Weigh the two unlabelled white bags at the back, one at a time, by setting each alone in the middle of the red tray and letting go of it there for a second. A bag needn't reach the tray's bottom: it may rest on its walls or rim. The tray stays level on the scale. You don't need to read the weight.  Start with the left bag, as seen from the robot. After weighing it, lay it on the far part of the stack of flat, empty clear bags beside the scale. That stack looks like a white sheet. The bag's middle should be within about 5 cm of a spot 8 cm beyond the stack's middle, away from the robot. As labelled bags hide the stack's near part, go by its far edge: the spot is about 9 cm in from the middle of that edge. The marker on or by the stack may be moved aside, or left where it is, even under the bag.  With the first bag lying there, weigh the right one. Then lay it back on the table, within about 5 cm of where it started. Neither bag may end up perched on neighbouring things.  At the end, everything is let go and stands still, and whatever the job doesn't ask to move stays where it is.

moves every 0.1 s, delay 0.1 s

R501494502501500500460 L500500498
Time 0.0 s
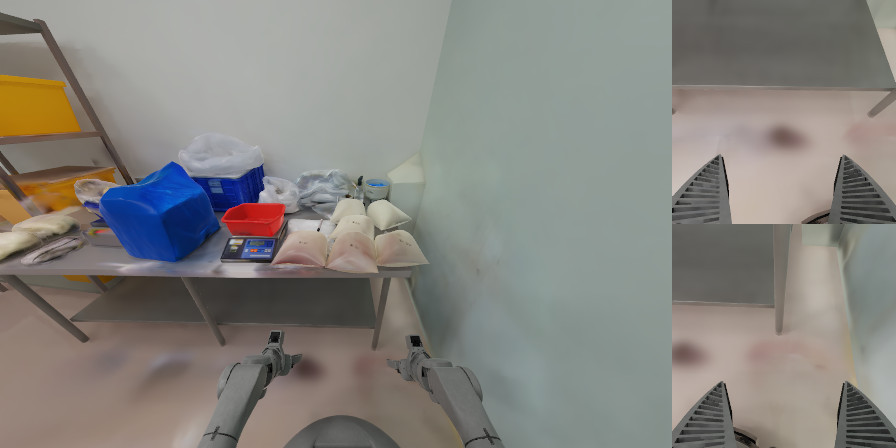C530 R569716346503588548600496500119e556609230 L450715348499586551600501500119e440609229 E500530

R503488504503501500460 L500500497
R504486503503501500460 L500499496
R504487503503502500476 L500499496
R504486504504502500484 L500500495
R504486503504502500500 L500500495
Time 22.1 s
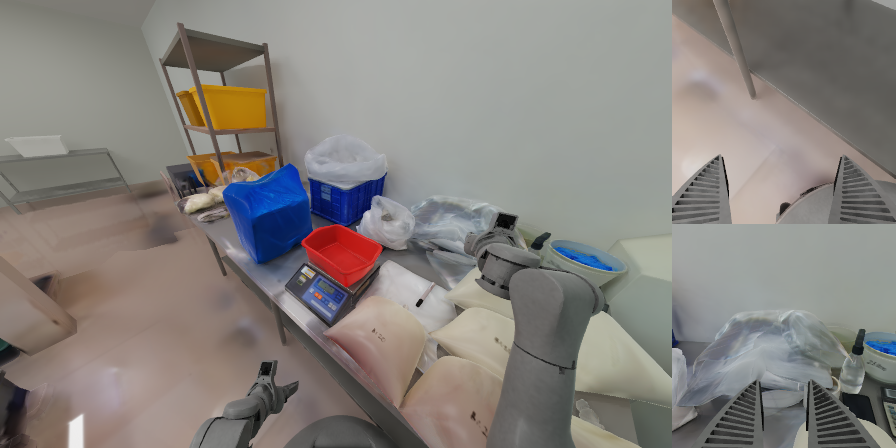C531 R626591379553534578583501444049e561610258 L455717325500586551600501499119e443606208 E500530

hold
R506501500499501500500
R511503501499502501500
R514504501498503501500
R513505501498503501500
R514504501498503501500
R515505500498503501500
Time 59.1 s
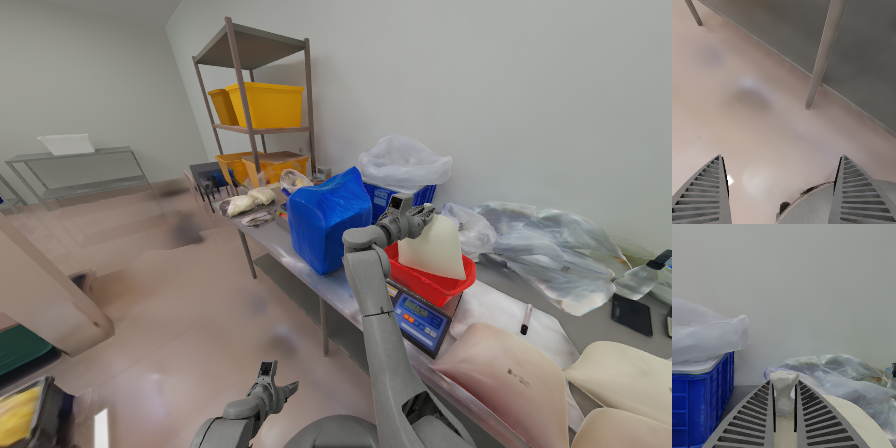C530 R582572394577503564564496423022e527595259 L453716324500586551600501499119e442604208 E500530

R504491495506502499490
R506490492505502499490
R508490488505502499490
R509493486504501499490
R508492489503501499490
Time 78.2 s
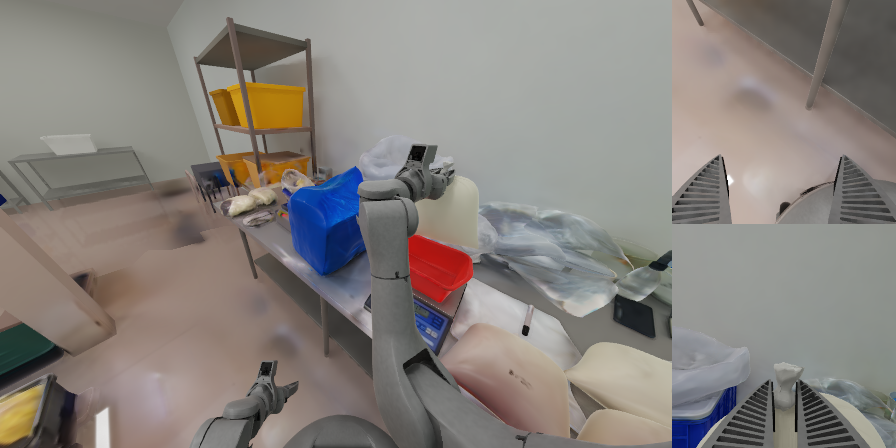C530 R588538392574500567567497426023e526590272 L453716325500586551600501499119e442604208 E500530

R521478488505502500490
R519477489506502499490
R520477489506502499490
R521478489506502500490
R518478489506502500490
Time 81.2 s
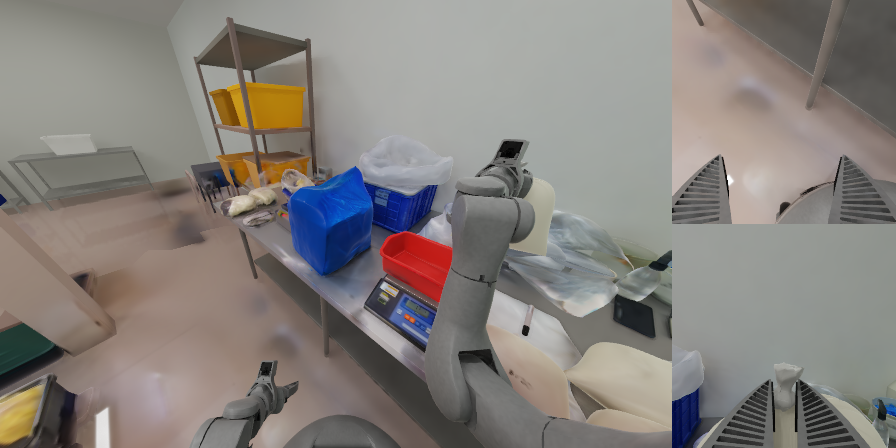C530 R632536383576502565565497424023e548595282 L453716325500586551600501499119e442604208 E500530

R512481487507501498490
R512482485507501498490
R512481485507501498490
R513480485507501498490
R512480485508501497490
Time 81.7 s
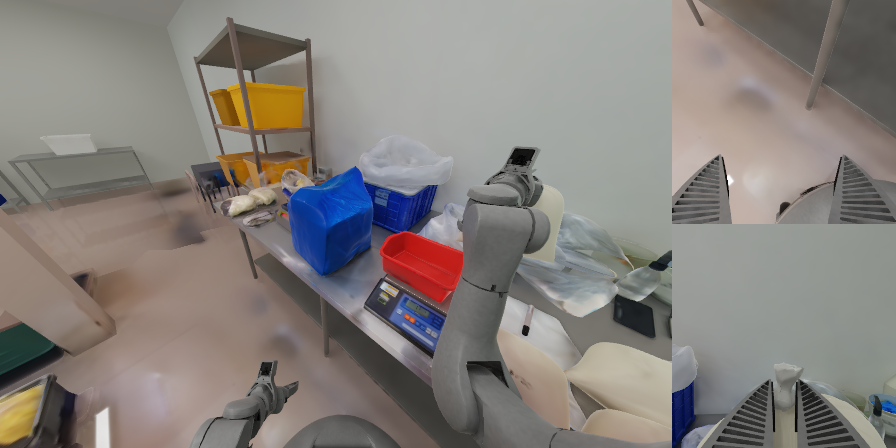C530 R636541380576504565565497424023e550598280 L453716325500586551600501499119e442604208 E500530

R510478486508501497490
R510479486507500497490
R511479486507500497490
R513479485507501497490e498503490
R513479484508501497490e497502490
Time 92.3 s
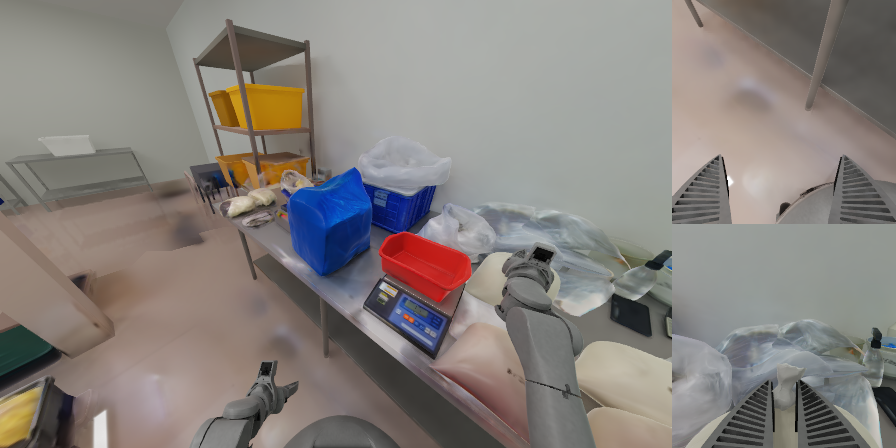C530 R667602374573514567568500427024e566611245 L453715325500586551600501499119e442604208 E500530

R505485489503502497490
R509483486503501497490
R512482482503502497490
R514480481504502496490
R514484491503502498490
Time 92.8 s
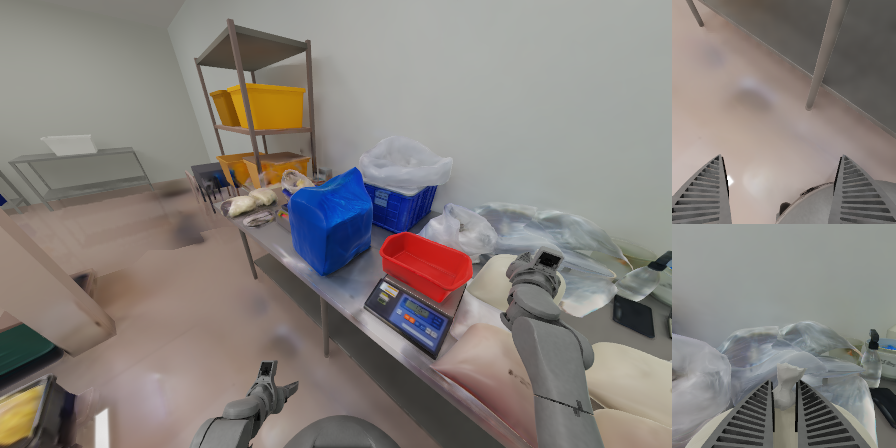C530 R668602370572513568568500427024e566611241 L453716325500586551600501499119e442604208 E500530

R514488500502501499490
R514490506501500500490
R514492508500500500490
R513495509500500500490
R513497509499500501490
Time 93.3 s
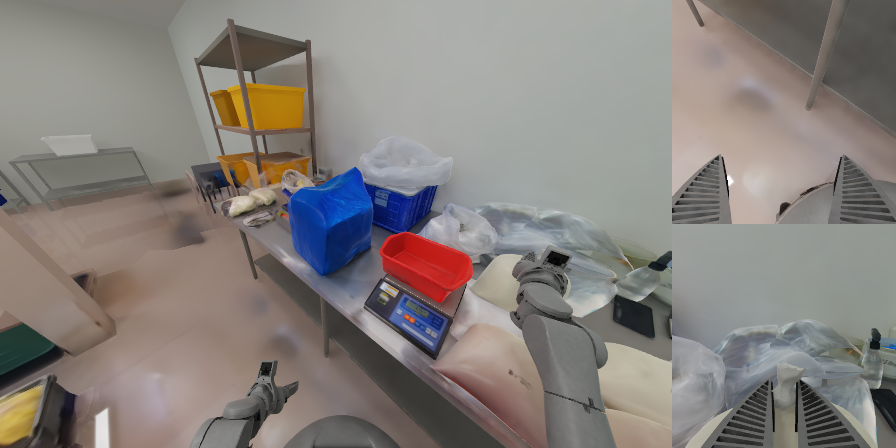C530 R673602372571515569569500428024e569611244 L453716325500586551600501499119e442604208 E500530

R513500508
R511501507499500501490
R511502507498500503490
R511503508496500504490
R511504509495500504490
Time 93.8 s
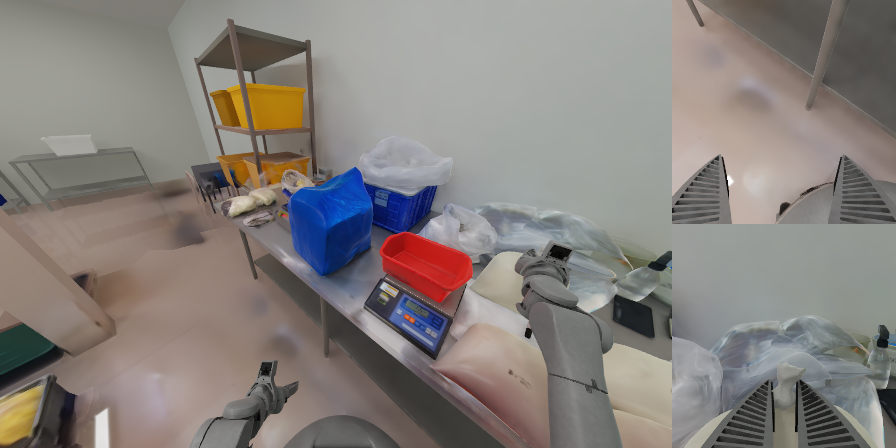C530 R677603377570521569570501429024e574610251 L453716325500586551600501499119e442604208 E500530

R510504508496500504490
R510505507496500504490
R509505506496500503490
R507505504497500503490
R506506503497500503490
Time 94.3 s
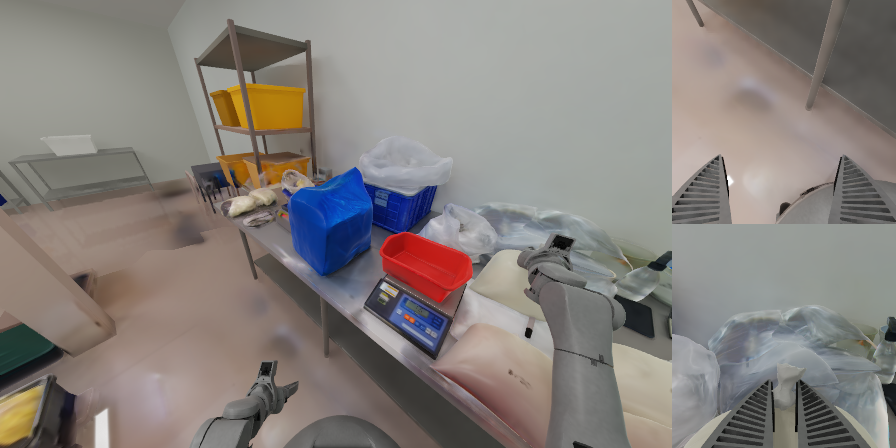C530 R681604381567528568571501430024e579608260 L453715325500586551600501499119e442604208 E500530

R506506504497500503490
R506506504497500502490
R505506503497500502490
R505506502497500502490
R505506502498501502490
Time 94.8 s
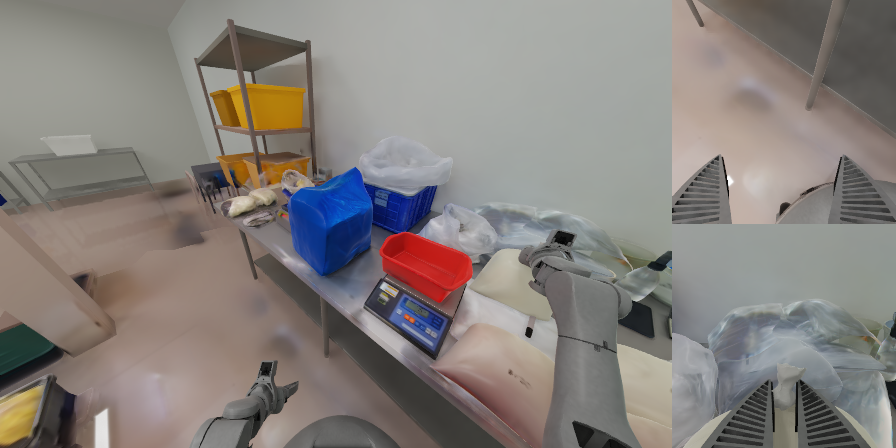C530 R683605384566533568572500430024e582606264 L453715325500586551600501499119e442604208 E500530

R505506501498501502490
R504506501498500502490
R504506500498500502490
R503505500498501502490
R503505500
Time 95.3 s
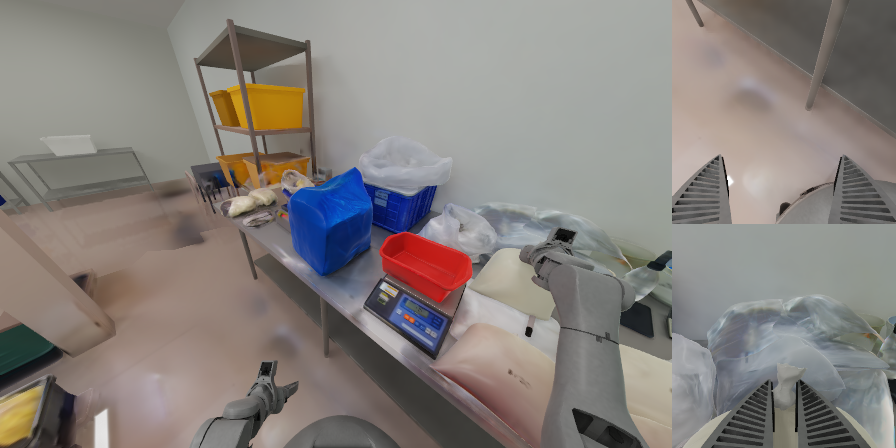C530 R684606385565536567572501430024e583604267 L453715325500586551600501499119e442604208 E500530

R503505500498500501490
R503505500
R503505500498500501490
R503505499
R503505499498501502490
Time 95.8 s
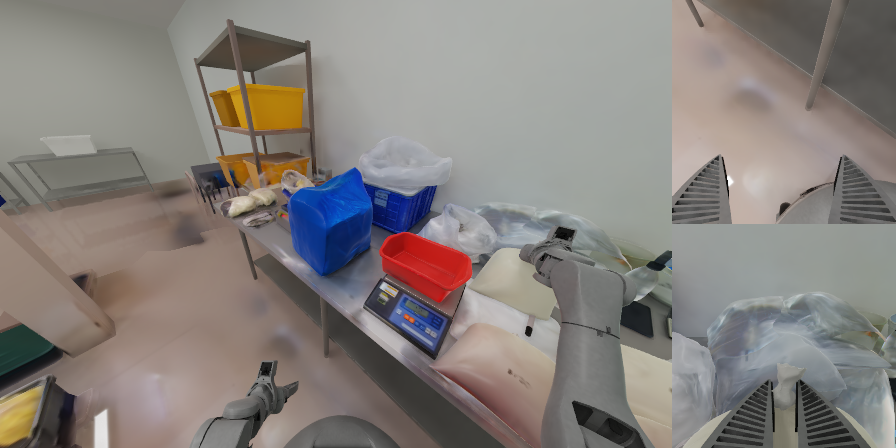C530 R685606386564537567572501431024e584603269 L453715325500586551600501499119e442604208 E500530

R504505500
R504505500
R504505500498500501490
R504505500
R504505500
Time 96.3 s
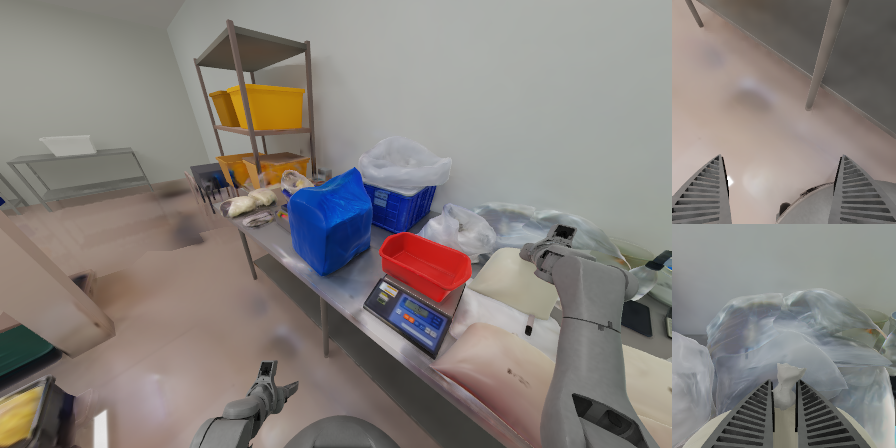C530 R685606387563540567573501431024e585602271 L453715326500586551600501499119e442604208 E500530

R504505499
R504505498
R504504498
R504504497
R504504497
R504504497
R504504498
R503504498
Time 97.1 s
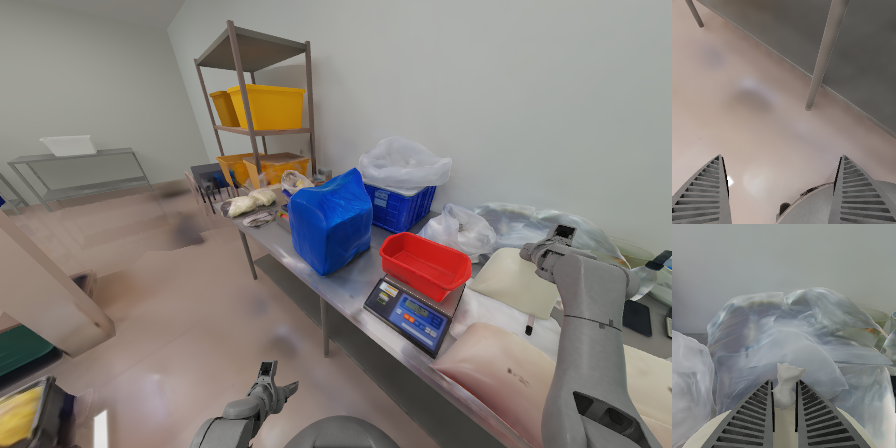C530 R686607388563540567573501431024e586602271 L453715326500586551600501499119e442604208 E500530

R503504499
R502504499
R502504499
R501504499
R501504500
R501504499
R502504499
R502504499
R501504499
R501504499
R500510500495501505490
R498516500492501508490
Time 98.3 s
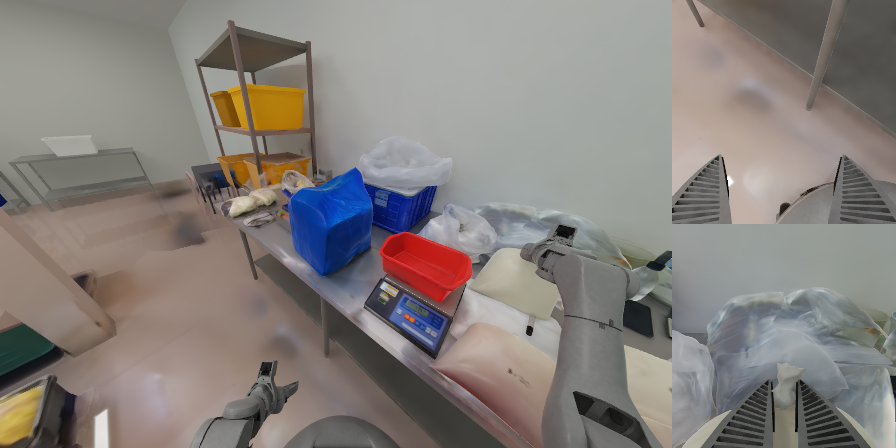C530 R686607387563542566572501431024e587600274 L453715326500586551600501499119e442604208 E500530

R496519500491501509490
R494522499490500509490
R492526499489499510490
R490528499489499510490
R488531496490499509490
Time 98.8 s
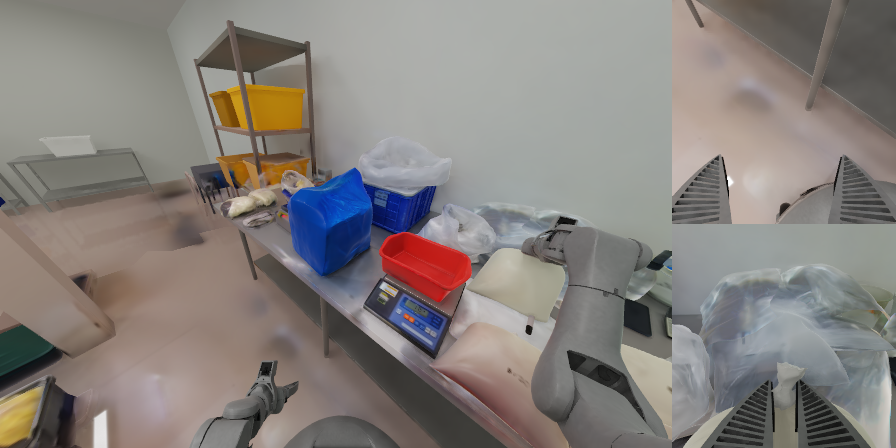C530 R687609388558556559571501430024e591593284 L453715326500586551600501499119e442604209 E500530

R486534493490499508490
R485538490490498508490
R485543486489498507490
R486548482488499507490 B501500507
R487551479487499506490e512503490 B501500509
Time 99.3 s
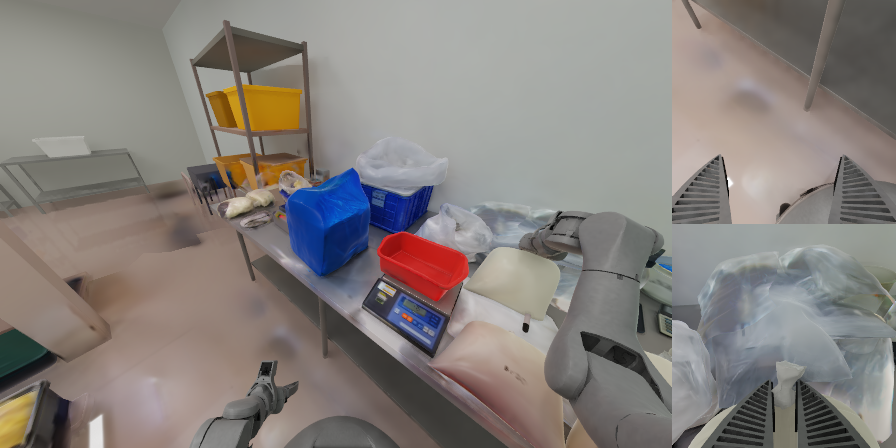C530 R685610390553563557570506429023e595588289 L453715326500586552600501499119e442604209 E500530

R486555475486498506490e515504486 B501500511
R485560471484497506490e520504483 B501500513
R484565467482497507490e525503481 B501500514
R484563465482496506490e526505477 B501500516
R482561464482495505490e529508472 B501500517
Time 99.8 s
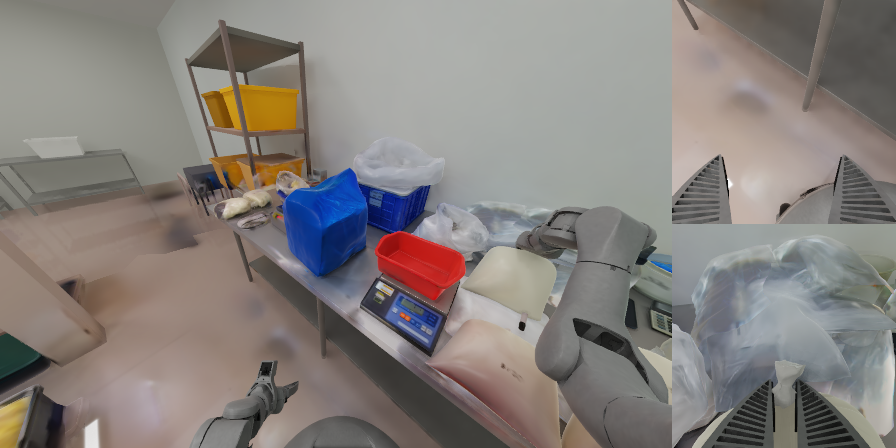C530 R685612393551565557569509428023e594585292 L453715326500586552600501499119e442604209 E500530

R479558463482496505490e532509469 B501500518
R479557461481497506490e535509468 B501500519
R479557460481497506490e540508465 B501500520
R480556460481496506490e542508464 B501500521
R480556460481496506490e544508463 B501500522
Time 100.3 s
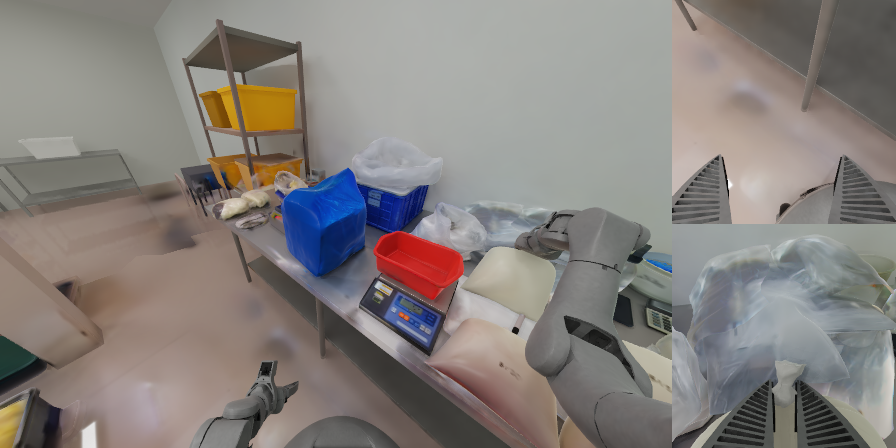C530 R685613394551564558570509429023e592585294 L453715326500586552600501499119e442604209 E500530

R480556459481497506490e545508462 B501500522
R481556459481497506490e545508462 B501500523
R481555459481498506490e546508461 B501500523
R481555459481498506490e547508460 B501500524
R481555459481497506490e549508459 B501500524
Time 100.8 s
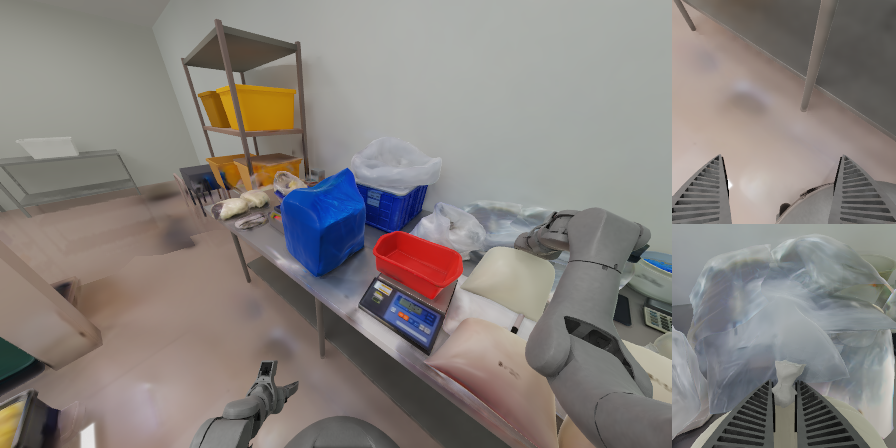C530 R684613394550564558570509429023e592585294 L453715326500586552600501499119e442604209 E500530

R479561457479497507490e550505461 B501500524
R480561457479497507490e550505460 B501500525
R480560457480496506490e549507459 B501500525
R479560457480496506490e550508456 B501500525
R478560457480497507490e556507454 B501500526
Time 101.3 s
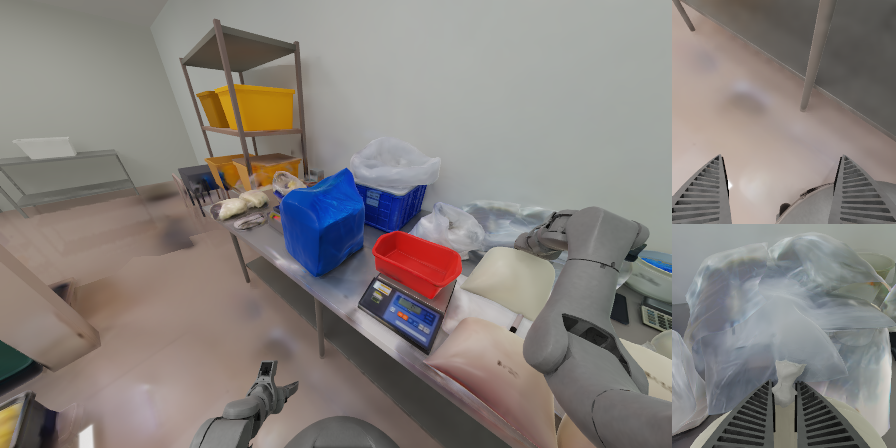C530 R685614394550564558571508430023e591584295 L453715326500586552600501499119e442604209 E500530

R477560456480498508490e561508450 B501500526
R477559455481499508490e565509447 B501500527
R477559455481499508490e567510444 B501500528
R477559455481499508490e568511442 B501500528
R477559455481499508490e570511441 B501500528
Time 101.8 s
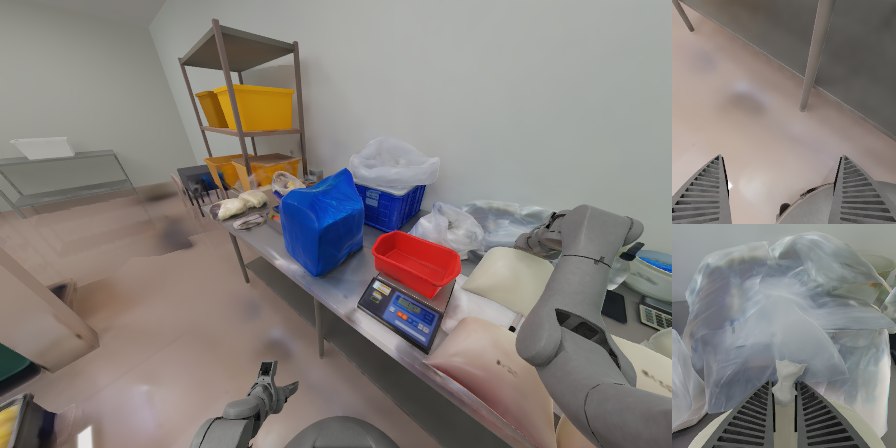C530 R685614395550565558572507431023e589583296 L453715326500586552600501499119e442604209 E500530

R477559454481499508490e571511439 B501500528
R477559454481499508490e572511438 B501500529
R477559454481499508490e574510437 B501500529
R477559454481499508490e575510435 B501500529
R500500500500500500490 B500500500
hold
R504496500
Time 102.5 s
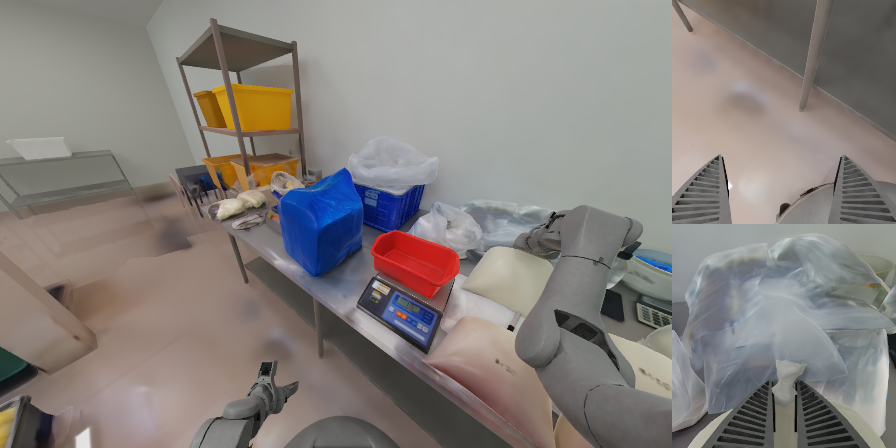C530 R684614395550564559572507431023e589584296 L453715326500586552600501499119e442604209 E500530

R505496500
R505498499e510498499
R503498499e508501497
R503499499e506501497
R503499498e505501498
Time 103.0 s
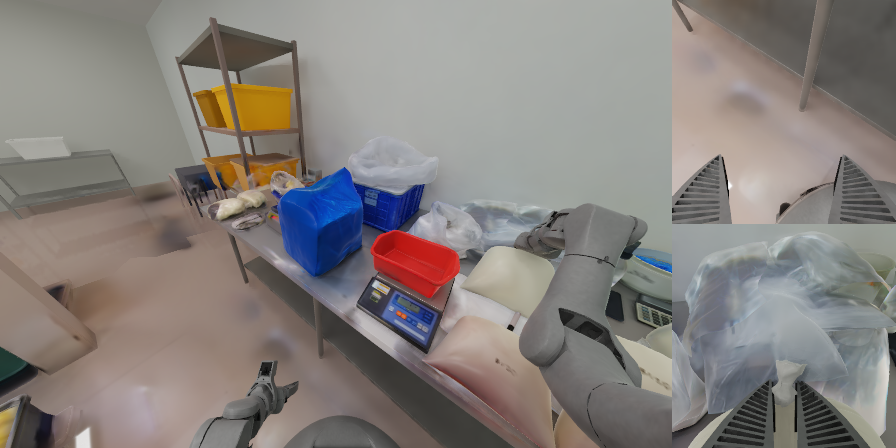C530 R684614395549565558572508431023e590584296 L453715326500586551600501499119e442604208 E500530

R503499498e505501497
R499495495500500495490
R496491491501500491490
R494491488502500489490
R495494489502501491490e491523478
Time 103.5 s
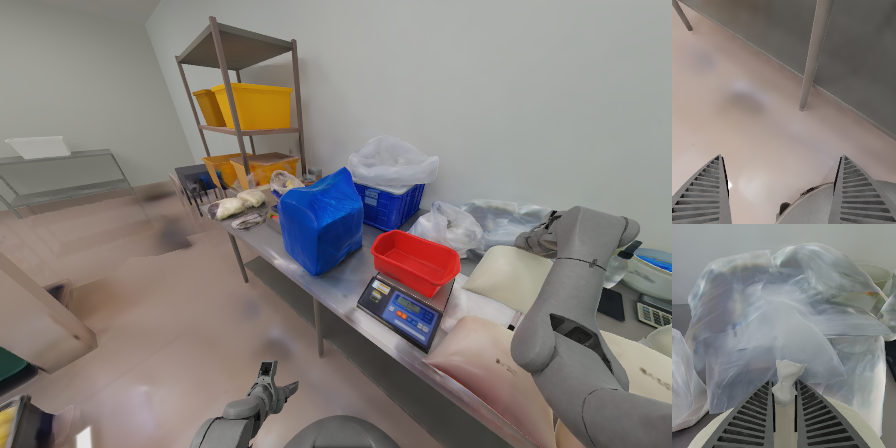C530 R682611393553560560573503432023e587587294 L453716325500586551600501499119e442604208 E500530

R500498494501501495490e499512485
R503500496
R503500497
R503500497
R503500497
R503500497
R503499497
R503499497
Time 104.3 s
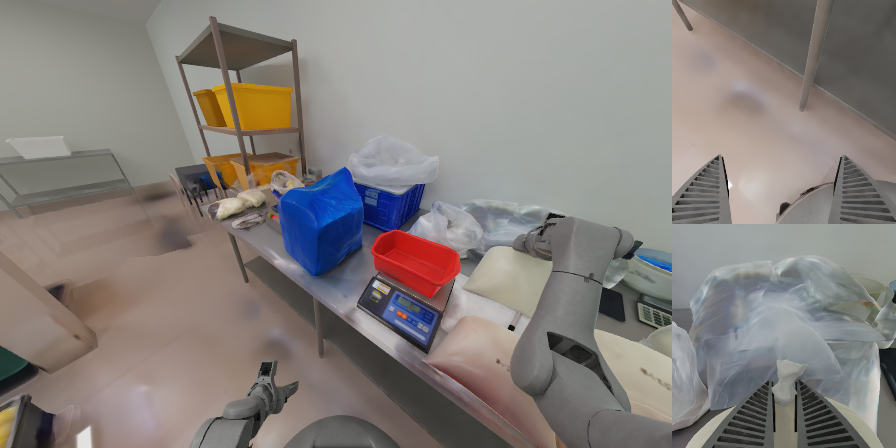C530 R682610392556557561573501432023e584592289 L453716325500586551600501499119e442604208 E500530

R502499498
R502499498
R501499498
R501499499
hold
R497496495503500497490
R494493492506500494490
R493492491507500493490
R492492491508500493490
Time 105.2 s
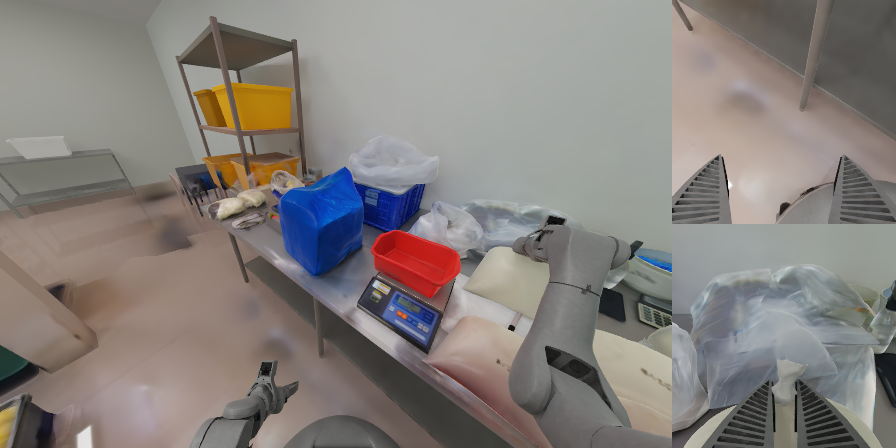C530 R680609389559550563573500432023e581597283 L453716325500586551600501499119e442604208 E500530

R491491492508500493490
R491491493508500493490
R490491493507500494490
R490491492506499495490
R489491491506499496490
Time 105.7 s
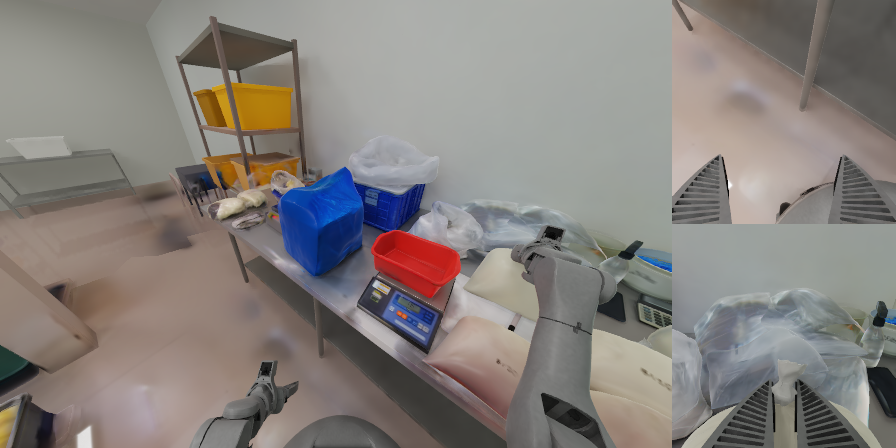C530 R677606384565536567572499431023e573605270 L453716325500586551600501499119e442604208 E500530

R489490491506500496490
R490490493505500497490
R490490493505500497490
R490488493506500496490
R489487492506500495490
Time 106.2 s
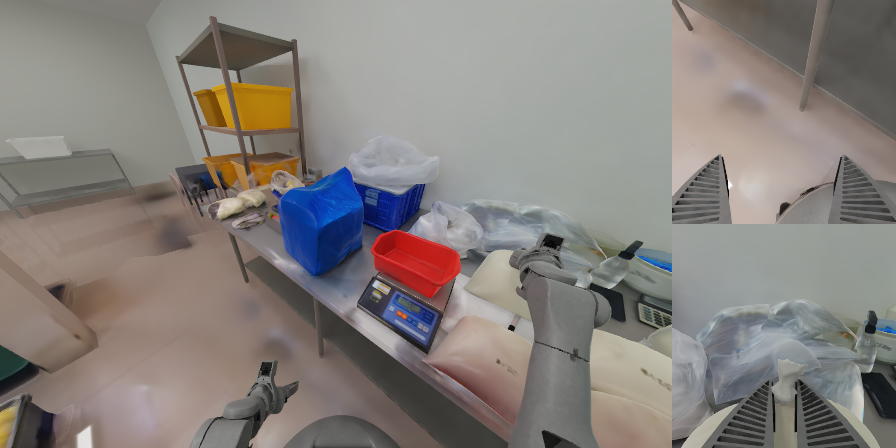C530 R672604379567528568571499430023e568608260 L453716325500586551600501499119e442604208 E500530

R489486492506499495490
R491486493506499496490
R492485493506500497490
R491483492506500497490
R491481492506499496490
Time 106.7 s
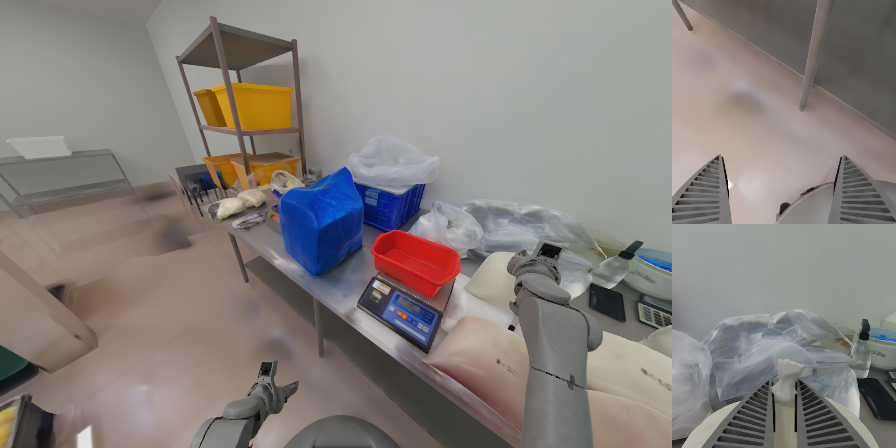C530 R668603374569522569571499430023e563610251 L453716325500586551600501499119e442604208 E500530

R491480491506499496490
R491478491506500496490
R491477491507500496490
R494477494506500496490e500501485
R494475494506499496490e501500484
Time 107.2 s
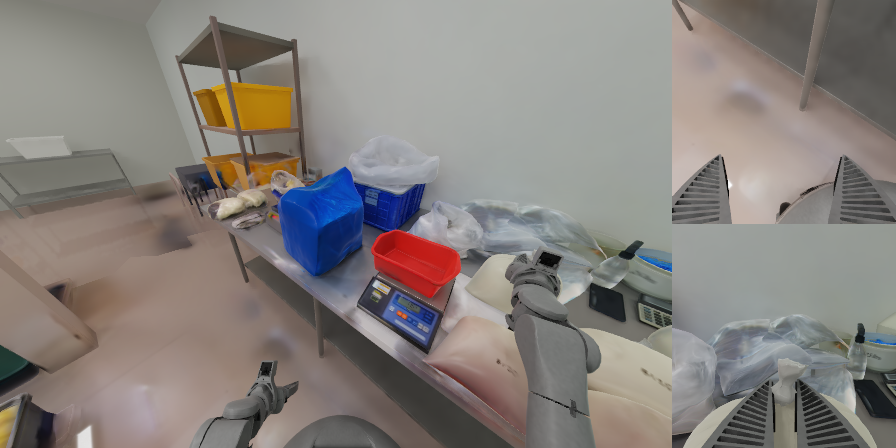C530 R664603369569518570571498430023e559611242 L453716325500586551600501499119e442604208 E500530

R493473493507499496490
R492471491508500495490
R491471491508500495490
R491470490508499495490
R492468490509499495490e501498479
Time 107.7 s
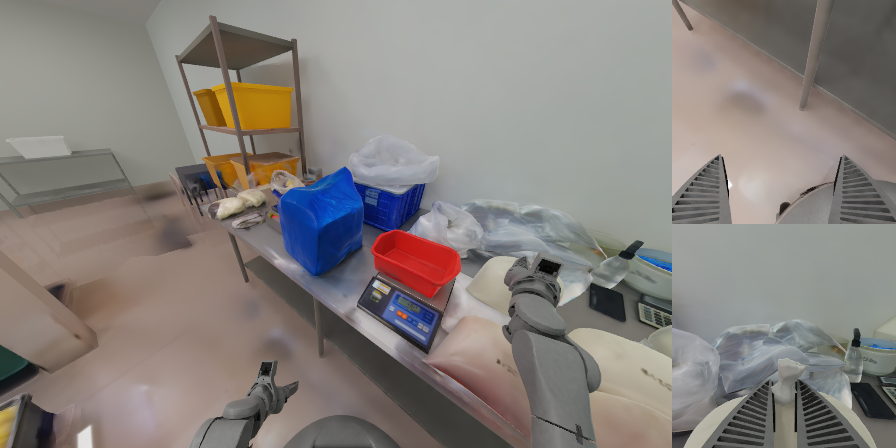C530 R660602365569513571572498430023e557610234 L453716325500586551600501499119e442604208 E500530

R495468494508500495490e504499484
R494468494507500496490
R491467492508499497490
R490466490508499497490
R490466490508499496490
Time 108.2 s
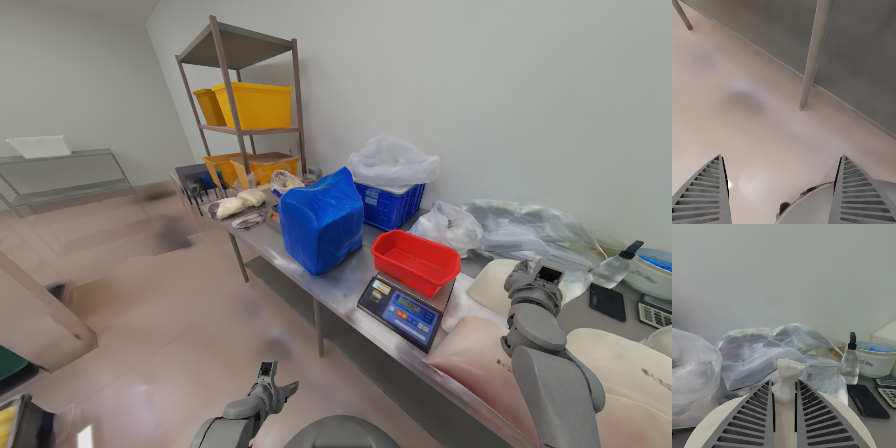C530 R656602360570511571572497430023e557609226 L453716325500586551600501499119e442604208 E500530

R494466494508500496490e504498487
R495466492508500496490e505498486
R493465491508499496490
R490465490508499497490
R491466491508500497490
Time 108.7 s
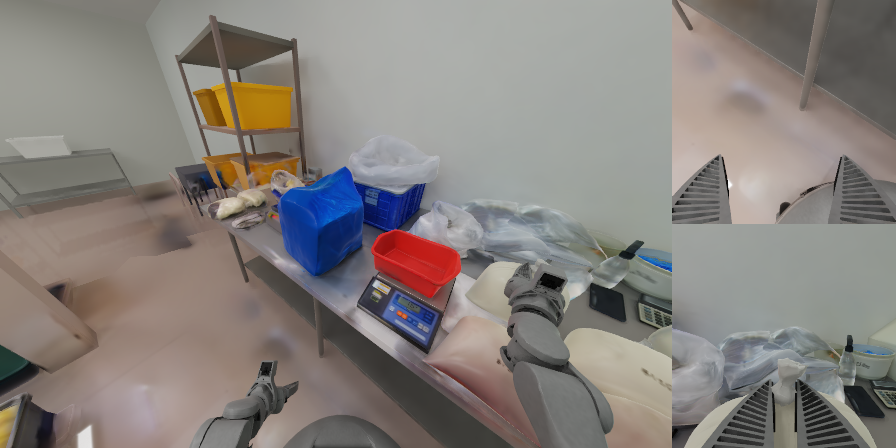C530 R652600356569509571572497430023e556608219 L453716325500586551600501499119e442604208 E500530

R494466492507500497490
R498470495507500497490e507498490
R499475499507500497490e509499492
R499481502507499497490
R498482502507499497490
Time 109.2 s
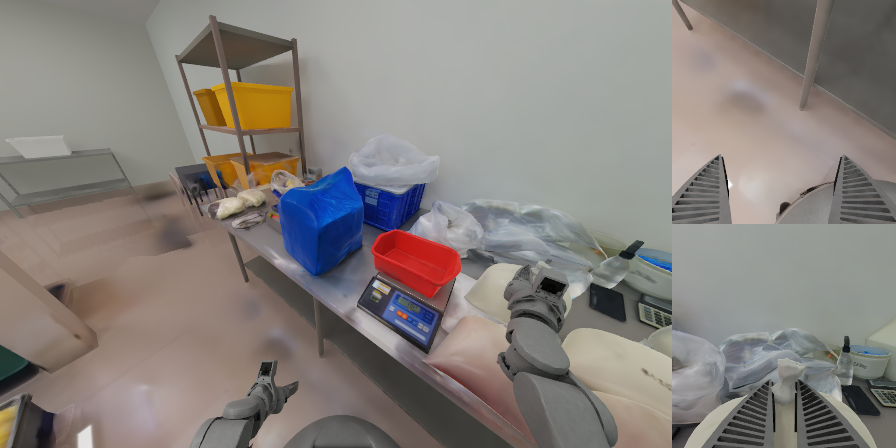C530 R650601353570507571571497430023e557606215 L453716325500586551600501499119e442604208 E500530

R499480501506499498490
R499478501506499498490
R500480501506500498490
R500481502506500498490
R499482502506500498490
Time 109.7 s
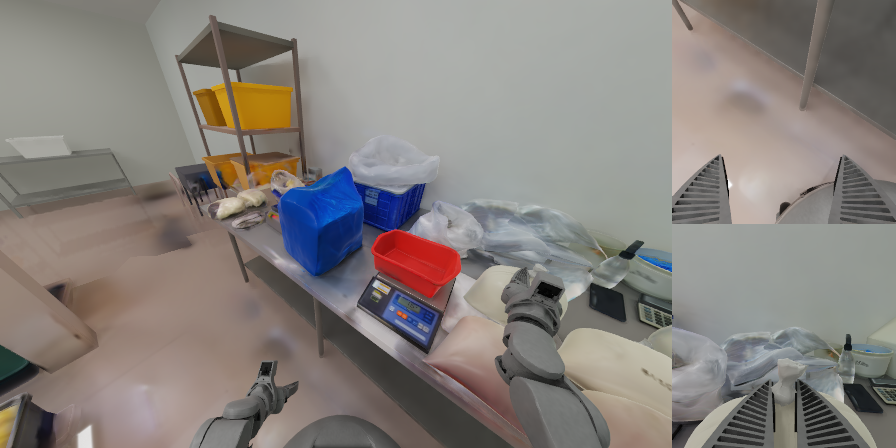C530 R650603353570507571571498430023e557606214 L453716325500586551600501499119e442604208 E500530

R499481502505499498490e505500498
R499481502505499498490e506500497
R499483501505499498490
R499484501505500498490
R499484501505500498490
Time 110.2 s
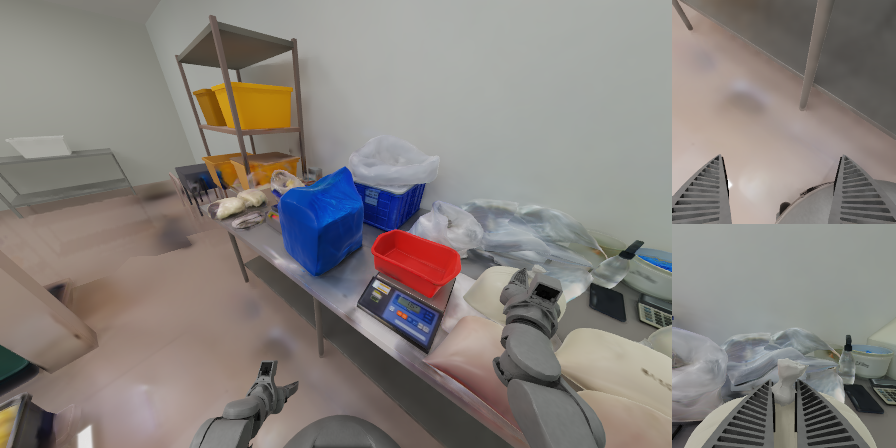C530 R650603353570505571571498430023e558606213 L453716325500586551600501499119e442604208 E500530

R499485502504499499490
R500486502504499499490
R499486502504499499490
R499487502504499499490
R499488502504499499490
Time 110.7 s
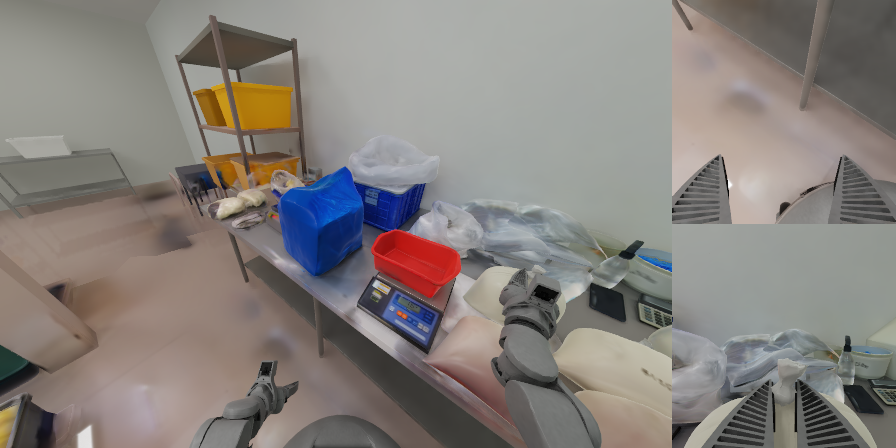C530 R650603353570504571571498430023e558606213 L453716325500586551600501499119e442604208 E500530

R499489502503499499490
R499490502503499499490
R498491502503499499490
R498492502503499499490
R498492502
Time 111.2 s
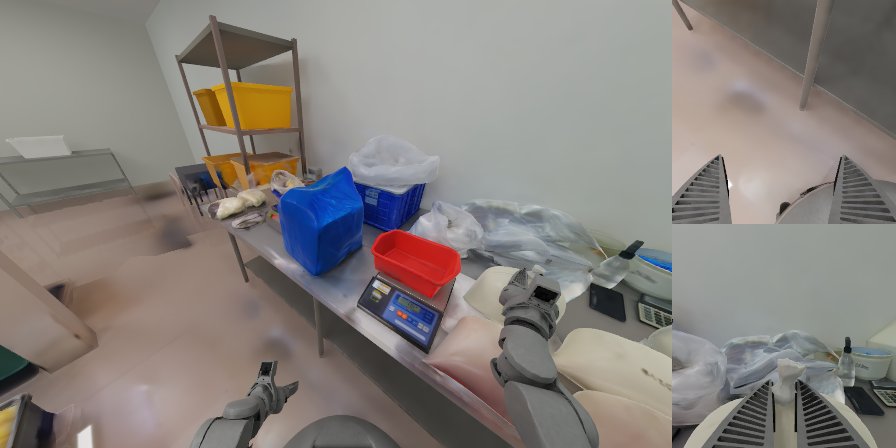C530 R650603354570503571571499430023e557606213 L453716325500586551600501499119e442604208 E500530

R498492501
R498492501
R498492502
R499492502
R499493501
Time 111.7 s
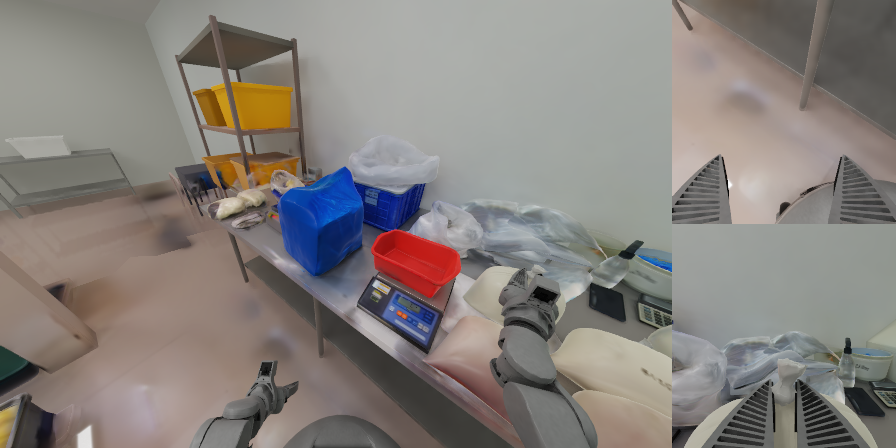C530 R650603354570503571571499430023e558606213 L453716325500586551600501499119e442604208 E500530

R499493500
R500493500
R500494500
R500494499
R500494499
R500494499
R500494499
R500494499
R500494499
R501494499
R500492500e506500498
R499489501503500499490e523500492
R498487501503499498490e543498486
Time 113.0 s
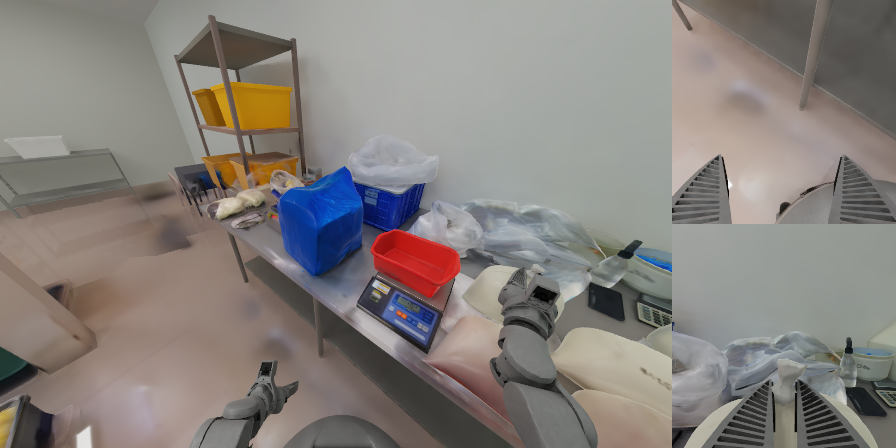C530 R649603354570502572572500430023e563606212 L453716325500586551600501499119e442604208 E500530

R498488501503499498490e557494483
R499493499e561489486
R500497497500499498490e554487489
R501498497499499498490e536489493
R501497497e517495497
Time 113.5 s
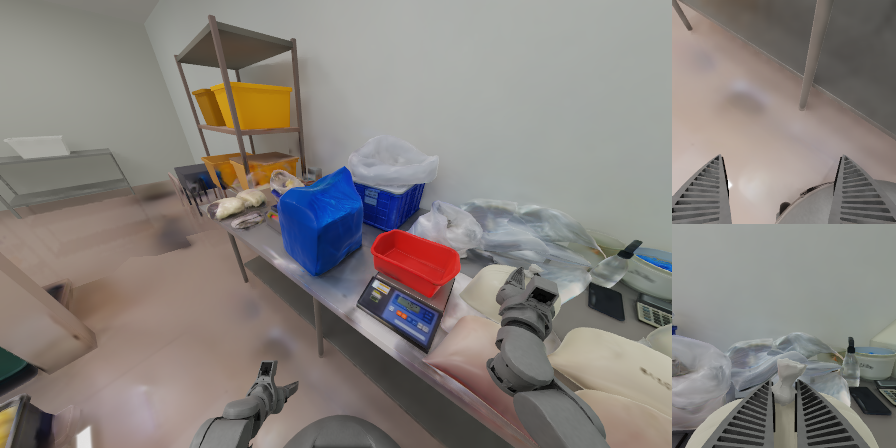C530 R648603355569502573573502431023e583603207 L453716325500586551600501499119e442604208 E500530

R502497497
R503497497
R504496497
R504496497
R504496496
R504496496
R504496497
R504496497
R504497497
R504497497
R504496497
R504496497
R504497497
R507497502499501500490
R511497506497501501490
R512497510496501502490e490509514
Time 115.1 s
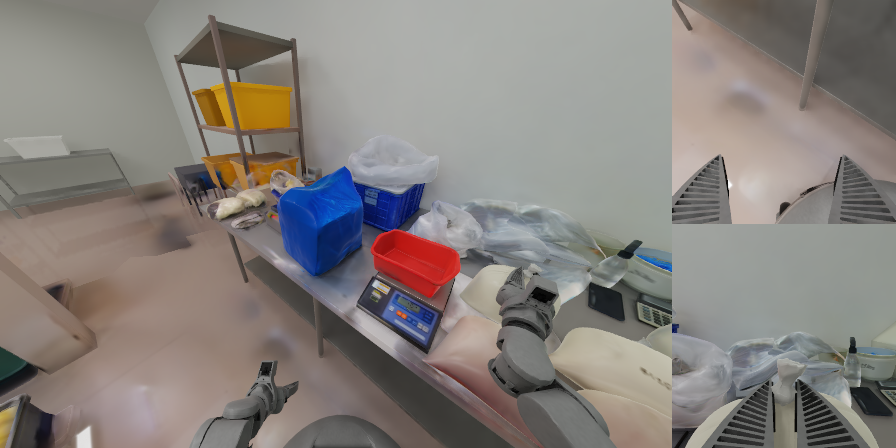C530 R649603356569503573573501431023e586602208 L453716325500586551600501499119e442604208 E500530

R510497511497500502490e486510516
R510497511497500502490
R510498511497500502490
R507497508
R507498508498500502490e493506514
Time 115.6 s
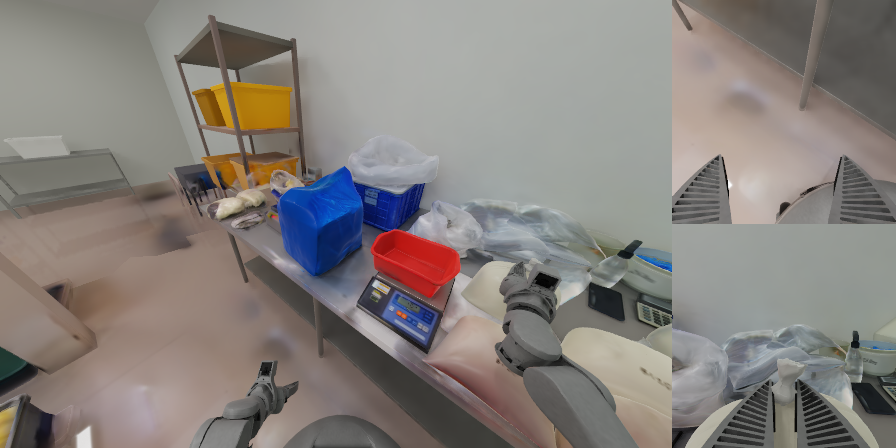C530 R654603361568509572573500431023e585605215 L453716325500586551600501499119e442604208 E500530

R509498510497500503490e493507518
R509498511497500503490
R508498512497499502490
R509498513497499502490
R510498512497499503490e501504521
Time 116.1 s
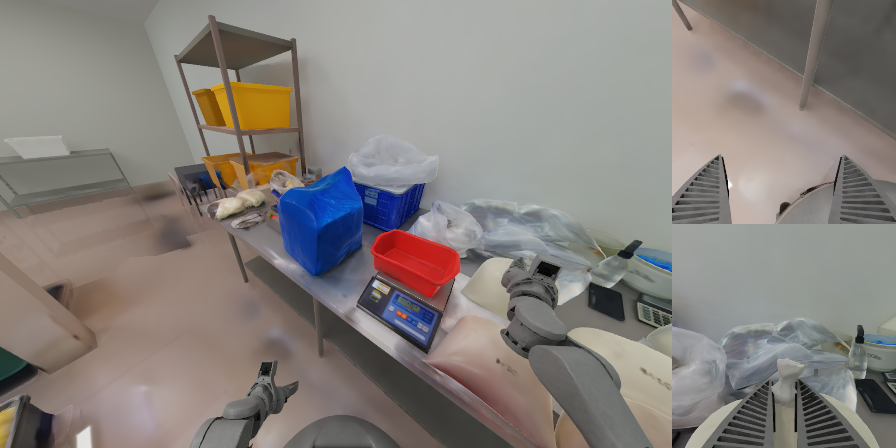C530 R658603367567516572573500432023e584607223 L453716325500586551600501499119e442604208 E500530

R507498508e498503516
R507500508498500502490
R508502510496499503490
R509504511495499504490
R509505511495499504490
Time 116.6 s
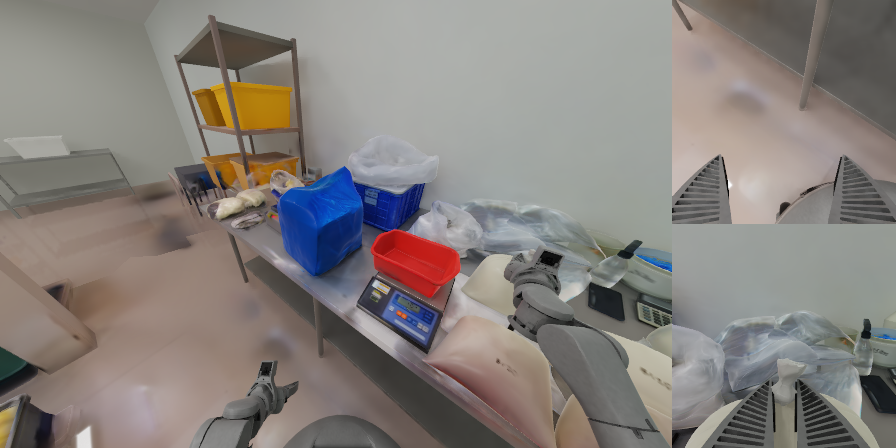C530 R662603372566522572574501432022e586608232 L453716325500586551600501499119e442604208 E500530

R509506511495499504490
R506506508496499503490
R506507507496499503490
R507509509495499504490
R507510510494498504490
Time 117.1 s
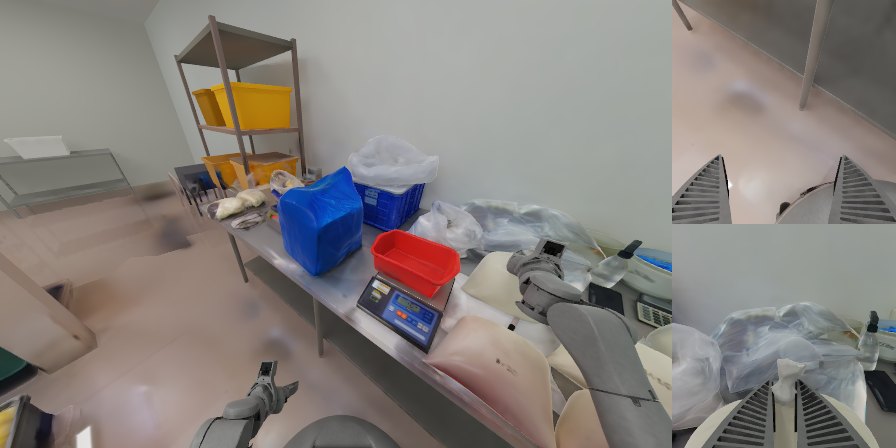C530 R667604376564529571574502433022e590608242 L453716325500586551600501499119e442604208 E500530

R507511510494498504490
R507512510493498504490e504495525
R504512507494499504490e502496521
R502515506493499505490
R501520506492499506490
